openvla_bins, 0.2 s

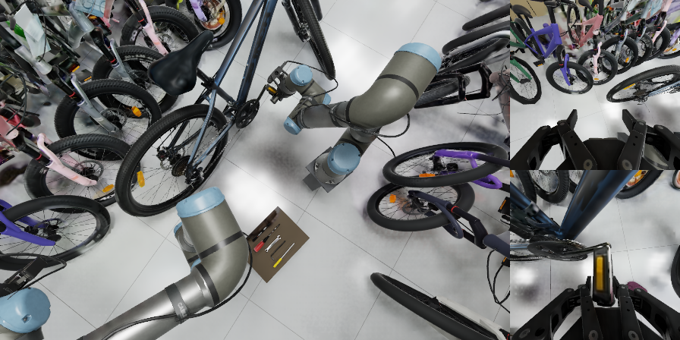R 104 -365 1275, -25 -3 97, 65 -75 14, 42. L -593 259 671, -29 -18 94, 78 -61 13, 88. Camera 1579, 0 -20 -98

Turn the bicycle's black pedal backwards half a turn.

123 130 120 128 128 128 122 128 128 128 128 128 128 255
